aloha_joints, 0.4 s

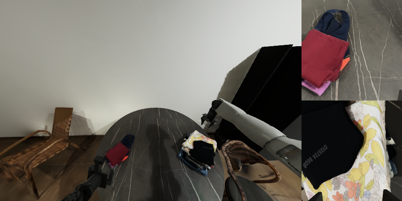R joints -58 -48 52 63 7 26 98, 677 -406 329, -14 22 -97, 83 56 0, 52. L joints -36 18 16 -136 18 44 10, 397 313 287, 83 -14 -54, -17 -99 0, 89. Torso joints -167. Base. Camera 152 65 870, 87 0 -49, 0 -100 0
[-0.630, 0.317, 0.275, -2.367, 0.319, 0.761, 0.175, 0.99, -1.016, -0.839, 0.911, 1.095, 0.124, 0.446, 1.716, 0.58, -0.167, 0.000, 0.000, 0.000]

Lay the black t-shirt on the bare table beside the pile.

[-0.630, 0.317, 0.275, -2.367, 0.319, 0.761, 0.175, 0.99, -0.996, -0.816, 0.925, 1.063, 0.134, 0.474, 1.676, 0.58, -0.167, 0.000, 0.000, 0.000]
